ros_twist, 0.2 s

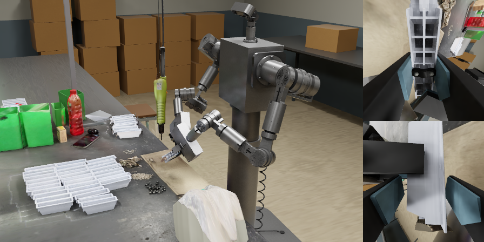R 353 53 107, 17 69 -70, 11 -72 -69, 57. L 380 77 106, 12 -72 -68, 33 -62 71, 24. Camera 942 1678 871, -32 -88 -34, -94 34 0

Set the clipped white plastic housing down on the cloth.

right_twist: {linear: {x: 0.002, y: 0.000, z: 0.001}, angular: {x: 0.00, y: 0.04, z: -0.02}}
right_gripper: {position: 0.058}
left_twist: {linear: {x: 0.000, y: 0.000, z: 0.000}, angular: {x: 0.00, y: 0.00, z: 0.00}}
left_gripper: {position: 0.014}
